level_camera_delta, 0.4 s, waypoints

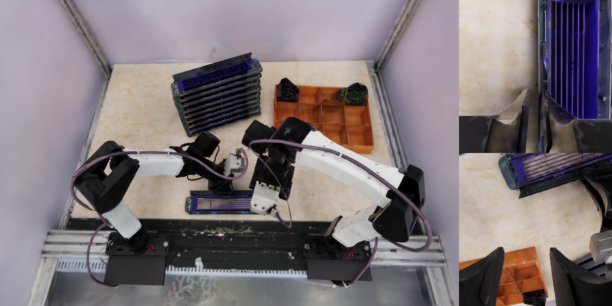R 75 772 337, -13 99 -9, -95 -10 31, 50. L -47 930 365, 74 65 -17, -1 -25 -97, 13. Camera 956, -5 88 48, 100 6 0

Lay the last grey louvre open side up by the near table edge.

R500500500499499500501 L496496497498501502517
